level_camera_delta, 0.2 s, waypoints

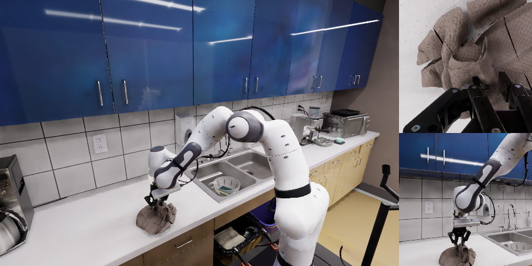R -218 674 844, -7 99 8, -80 -1 -60, 29. Camera 758, 0 30 95, 100 0 0

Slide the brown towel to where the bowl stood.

R484511501499503498478
